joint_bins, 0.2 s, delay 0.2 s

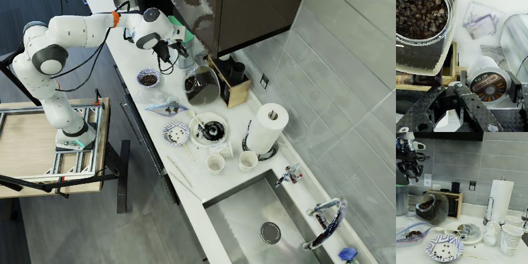R joints 26 4 -1 -115 6 144 -12, 605 298 272, 35 25 -90, -53 85 3, 50. Camera 625 -707 1307, 2 46 -89, 100 -6 0

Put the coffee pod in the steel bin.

134 133 130 135 124 129 135 27
